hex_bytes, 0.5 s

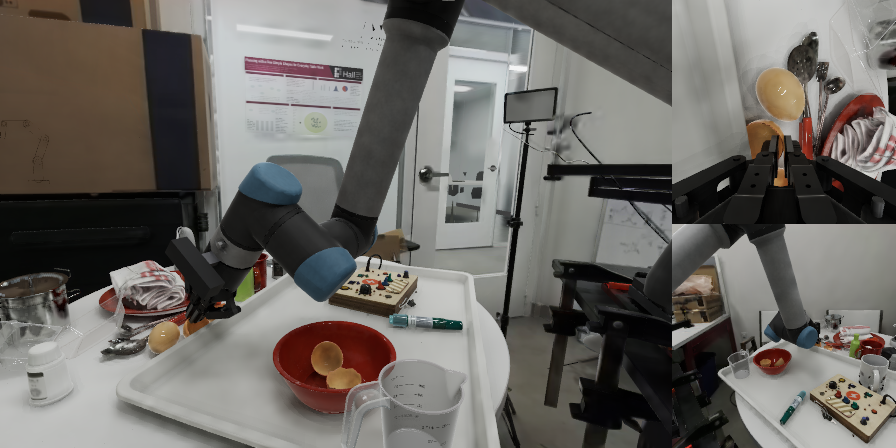R -239 252 524, -55 78 29, -69 -62 37, 5. Camera 307, 0 18 98, 100 -1 0

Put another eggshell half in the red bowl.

7C88A37D181A80480FFFF
